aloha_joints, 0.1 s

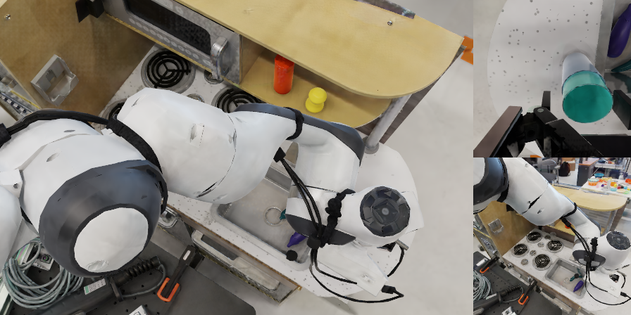R joints -1 68 -34 -89 67 144 -73, 598 -348 86, 16 0 -99, -3 100 0, 66. Camera 287 -270 1078, 29 19 -94, 56 -83 0
[-0.013, 1.180, -0.591, -1.545, 1.164, 2.516, -1.271, 0.75]

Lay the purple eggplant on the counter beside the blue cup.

[0.057, 1.037, -0.656, -1.687, 1.123, 2.483, -1.267, 0.74]
